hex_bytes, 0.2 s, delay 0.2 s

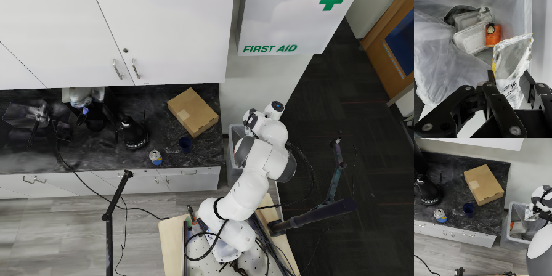R 320 1248 653, -10 99 7, -99 -11 11, 35. Camera 1356, 0 90 44, 100 0 0

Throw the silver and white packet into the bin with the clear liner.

8147B68118217FE7FFFF8
